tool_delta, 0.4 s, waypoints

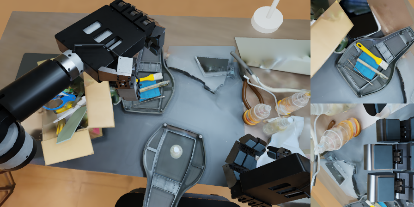R 225 529 48, 12 53 84, 97 -26 2, 0, tips -114 -75 122, -89 -85 113, -54 -87 103, -34 -106 98. L -86 418 209, -16 97 -17, -1 17 98, 114, tips -113 43 143, -159 172 128, -135 195 128, -108 213 121. Camera 613, -8 95 32, 100 8 0

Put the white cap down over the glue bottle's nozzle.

R497499502500500499500t500500500i500500500m500500500r500500500 L500500500t500500500i500500500m500500500r500500500
